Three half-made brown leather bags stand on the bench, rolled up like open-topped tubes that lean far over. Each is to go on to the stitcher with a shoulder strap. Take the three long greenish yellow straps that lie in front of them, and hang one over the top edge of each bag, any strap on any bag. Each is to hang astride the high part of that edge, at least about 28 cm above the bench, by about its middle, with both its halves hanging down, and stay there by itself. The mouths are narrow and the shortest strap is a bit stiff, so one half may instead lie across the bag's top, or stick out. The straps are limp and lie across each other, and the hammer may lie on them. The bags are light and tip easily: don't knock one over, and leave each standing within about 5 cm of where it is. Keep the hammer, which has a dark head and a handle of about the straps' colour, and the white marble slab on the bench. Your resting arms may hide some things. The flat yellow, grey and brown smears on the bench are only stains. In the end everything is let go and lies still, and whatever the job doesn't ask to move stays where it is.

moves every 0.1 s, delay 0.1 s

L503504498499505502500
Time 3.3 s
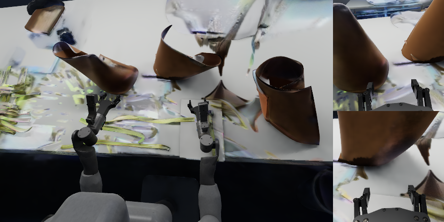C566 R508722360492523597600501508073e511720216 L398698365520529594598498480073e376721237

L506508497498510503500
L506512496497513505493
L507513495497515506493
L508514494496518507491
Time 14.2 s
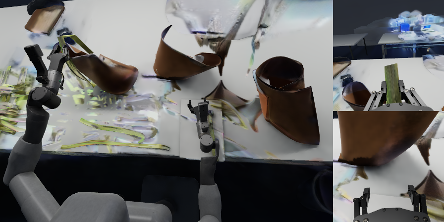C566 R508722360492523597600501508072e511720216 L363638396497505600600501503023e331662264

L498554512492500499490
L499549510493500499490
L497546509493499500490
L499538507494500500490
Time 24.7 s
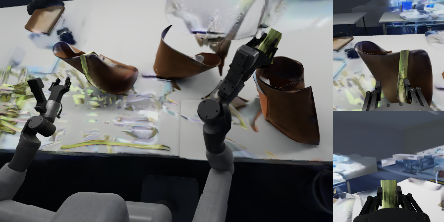C566 R558602344570477567569500428025e525689267 L350663372497520598600500504044e317658236

R537500493499514501490
R522499495500508501490
R507498497
R500497499
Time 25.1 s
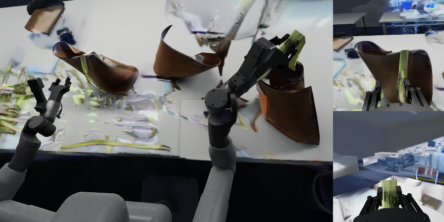C566 R570603342580479556557499418025e526687268 L350663372497520598600500504044e317658236

R500498499
R500498499
R500498499
hold
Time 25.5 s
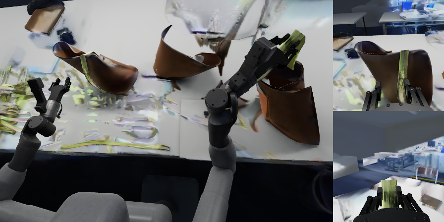C566 R570602342580479556557500418025e526687268 L350663372497520598600500504044e317658236

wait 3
R502510502
R504521504499499500490
R506532505
R506534504498499501490
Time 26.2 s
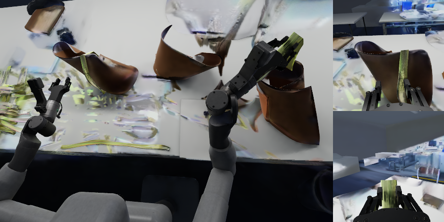C566 R571607343580479556558501418025e527690266 L350663372497520598600500504044e317658236

R506542505
R506547504499498501490
R505553504
R504554502
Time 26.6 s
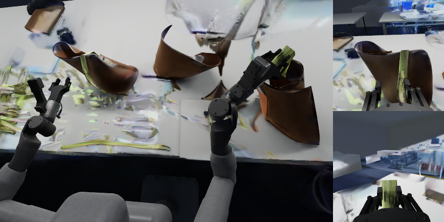C566 R573622344579480558559502420025e527699257 L350663372497520598600500504044e317658236

R502556502
R501557500497500500490
R501556500497500500490
R501554500
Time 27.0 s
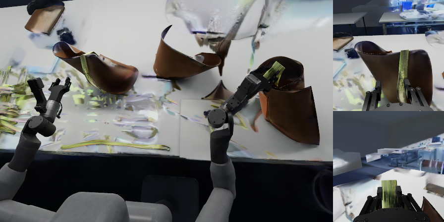C566 R573643344579481559560501420025e527708245 L350663372497520598600500504044e317658236

R501551501
R500549501
R499543500
R498540499
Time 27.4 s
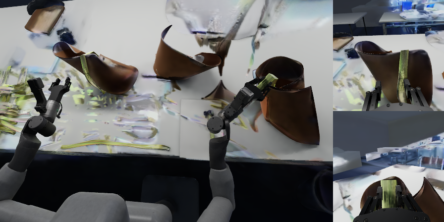C566 R574660344579481558560501420025e526713236 L350663372497520598600500504044e317658236

R497533499
R497529498
R497523498
R497519498
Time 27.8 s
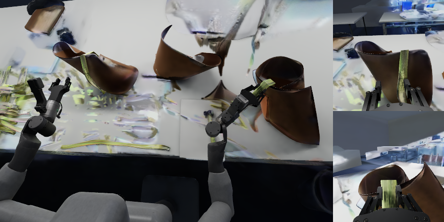C566 R573671344579481559560501420025e524715230 L350663372497520598600500504044e317658236

R496515498
R497513498
R498509499
R499506499
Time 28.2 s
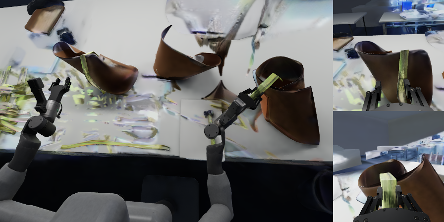C566 R572676343579481559560500420025e523716228 L350663372497520598600500504044e317658236

R499504500
R500503500
R500503500
R500503500
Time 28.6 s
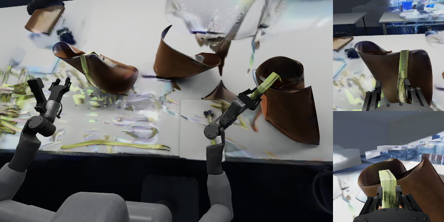C566 R572676343579481559560500420025e523716228 L350663372497520598600500504044e317658236

R500502500
hold
hold
hold
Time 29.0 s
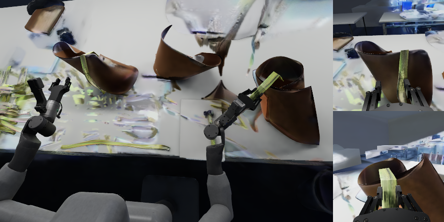C566 R572677343579482559560500420025e523716228 L350663372497520598600500504044e317658236

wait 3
R500501500500500501529
R500500500500500501529
R500500500500500501524
R500499500500500500506
